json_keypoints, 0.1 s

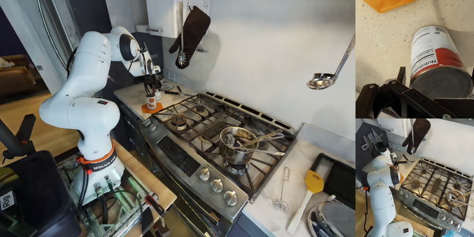R 658 439 90, 29 5 -96, -19 98 0, 89. Camera -70 -517 630, 59 56 -59, 68 -73 -1
{"arm": {"points": [623.0, 432.2, 204.3, 667.9, 385.3, 89.6, 647.5, 492.2, 89.6]}}

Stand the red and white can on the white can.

{"arm": {"points": [627.6, 431.9, 201.3, 668.8, 405.1, 86.6, 655.5, 472.3, 86.6]}}
